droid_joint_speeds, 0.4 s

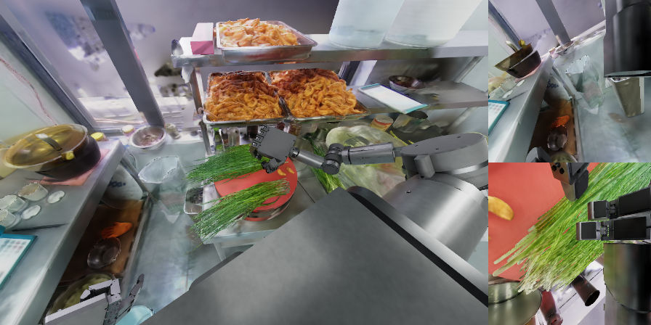R joints 131 -30 8 79 -116 -42 -18, 438 -390 198, 29 -13 -95, -92 23 -31, 16, tips -110 -54 140, -109 -78 137, -77 -85 135, -52 -80 41, -35 -101 41. L joints -80 -75 -125 88 -63 -111 6, 336 389 59, 90 24 -36, 25 -97 -3, 168, tips -105 4 160, -204 186 113, -181 211 113, -46 83 41, -28 103 40. Torso joints 16. Base. Head -32 48. Camera 27 -31 776, 57 -36 -74, -53 -85 0

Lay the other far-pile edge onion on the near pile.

[-0.35, 0.22, 0.13, 0.68, 0.29, 0.13, -0.49, 0.92, 0.000, 0.000, 0.000, 0.000, 0.000, 0.000, 0.000, 0.000, 0.000, 0.000, 0.000, 0.000, 0.000, 0.000, 0.000, 0.00, 0.00, 0.00, 0.00, 0.00, 0.00, 0.00, 0.00, 0.000, 0.000, 0.000, 0.000, 0.000, 0.000, 0.000, 0.000, 0.000, 0.000, 0.000, 0.000, 0.000, 0.000, 0.000, 0.000, 0.000, 0.000, 0.002, 0.00, 0.00]
